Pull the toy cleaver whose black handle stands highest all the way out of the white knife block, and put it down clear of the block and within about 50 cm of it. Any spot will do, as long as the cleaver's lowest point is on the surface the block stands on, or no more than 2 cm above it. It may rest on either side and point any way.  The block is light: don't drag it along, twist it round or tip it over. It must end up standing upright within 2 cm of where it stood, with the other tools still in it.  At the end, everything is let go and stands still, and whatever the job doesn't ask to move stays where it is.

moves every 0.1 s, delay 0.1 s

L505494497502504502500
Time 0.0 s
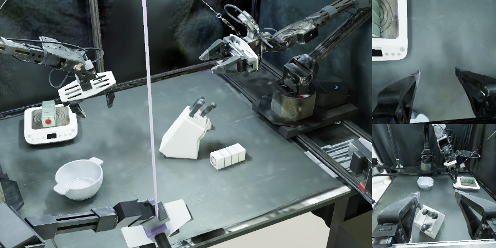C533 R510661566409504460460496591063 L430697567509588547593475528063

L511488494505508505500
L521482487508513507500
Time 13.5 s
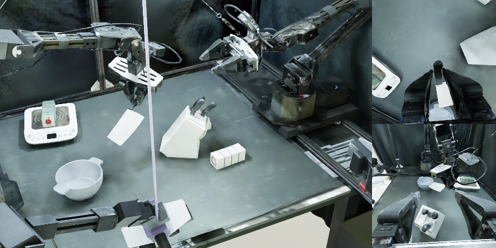C533 R510661566408504460460496591063 L458691571502597523587510452014

L481528510490493499490
L480532510489492499490
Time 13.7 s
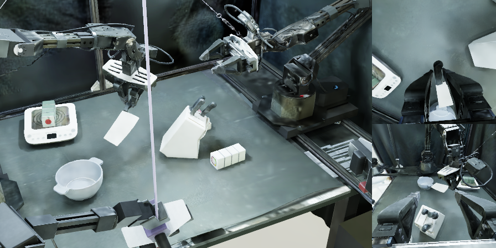C533 R510661566408504460460496591063 L455694573502598519589507454014

L476538512488491499490
L480529510491492499490
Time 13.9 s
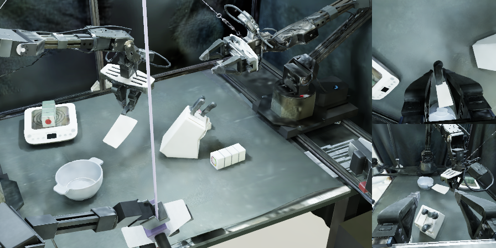C533 R510661566408504460460496591063 L451700575502599514591504458014

L482531509491493499490
L485535506491494499490
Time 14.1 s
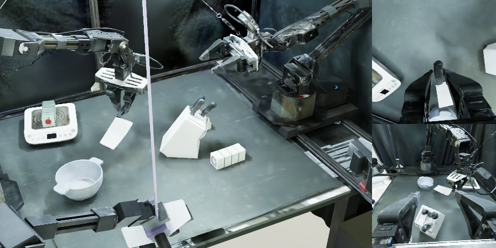C533 R510661566408504460460496591063 L448704578502599510592502461014

L485537506491493499490
L484532506493493499490
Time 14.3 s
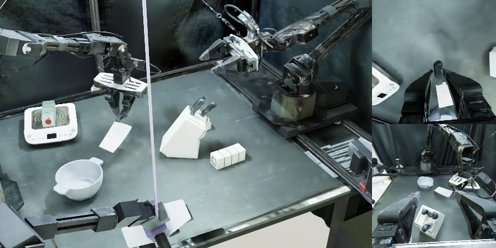C533 R510661566408504460460496591063 L446709579503600506593500464014

L487528504494495499490
L492524500495497500490
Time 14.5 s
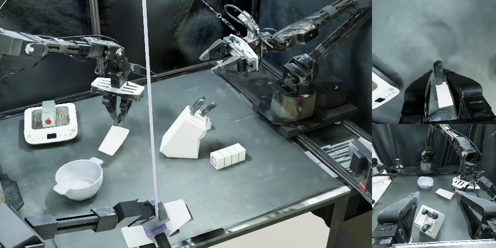C533 R510661566408504460460496591063 L444713581503600504594498467014

L494522498496498500490
L495519497496497500490
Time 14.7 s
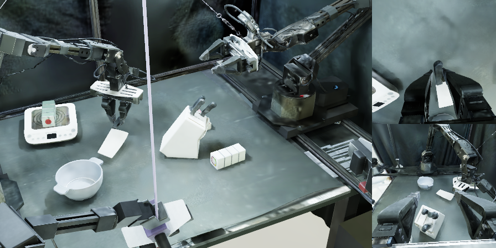C533 R510661566408504460460496591063 L444716581503600503594498467014

L494517498497497500490
L494515498497498500490
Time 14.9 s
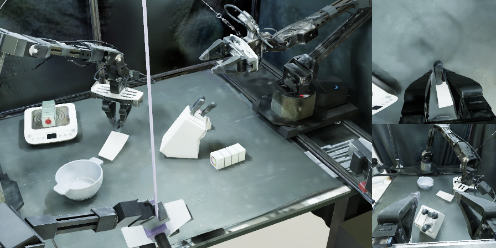C533 R510661566408504460460496591063 L444718581503600502595498468014

L494515498497498500490
L494514497496497500490
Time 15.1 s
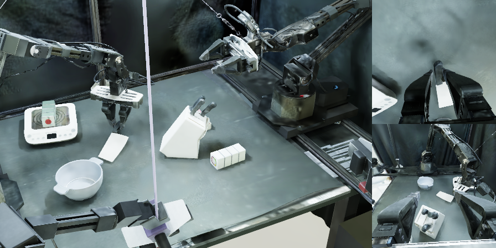C533 R510661566408504460460496591063 L443720582503600502595498468014

L494514497496498500490
L495511496497498500490
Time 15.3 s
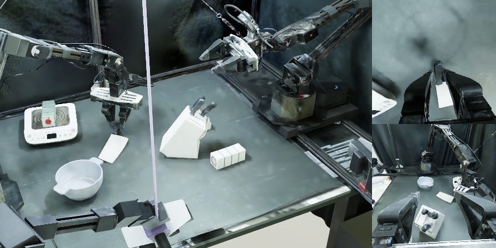C533 R510661566408504460460496591063 L443721582503600501595497469014

L496509497
L496508497
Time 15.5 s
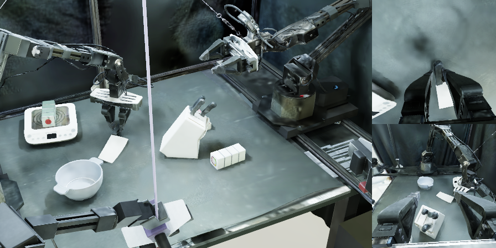C533 R510661566408504460460496591063 L443721582503600501595497469014

L497507497
L496507497
L496506497
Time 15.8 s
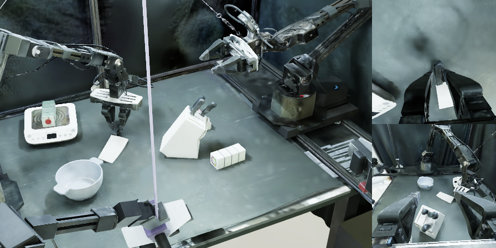C533 R510661566408504460460496591063 L443722582503600501595497469014

L496506497
L498503498
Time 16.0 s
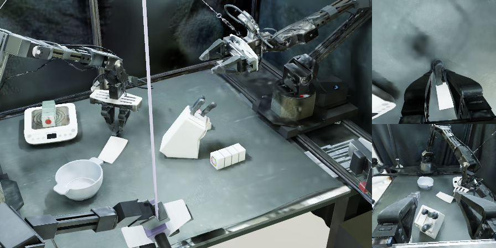C533 R510661566408504460460496591063 L442723581503600500595497469014

L499501499
hold
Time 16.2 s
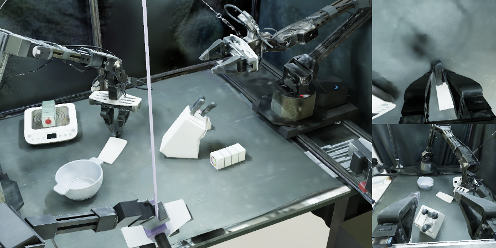C533 R510661566408504460460496591063 L442723581503600499595497470014

L499500500500500500520
L500500499500500500520
